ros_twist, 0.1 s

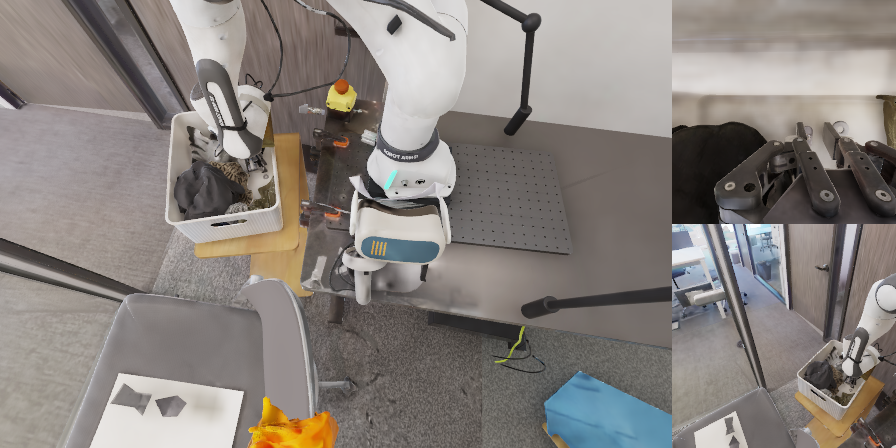R 411 -59 50, -21 -7 -97, -33 94 1, 25. Camera 72 482 935, 7 -39 -92, -99 -17 0

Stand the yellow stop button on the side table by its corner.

twist: {linear: {x: -0.004, y: -0.003, z: 0.001}, angular: {x: 0.00, y: 0.00, z: 0.00}}
gripper: {position: 0.025}
